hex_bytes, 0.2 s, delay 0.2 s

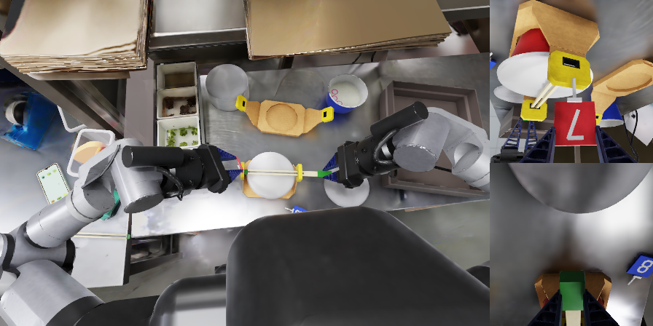R 240 676 182, -27 96 2, -3 1 -100, 20. L -22 607 187, 58 77 27, -42 0 91, 37. Camera 819, 0 95 30, 100 0 0

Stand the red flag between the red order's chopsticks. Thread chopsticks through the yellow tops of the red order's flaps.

7D57FC80D800800800FFF800800800800800800C36
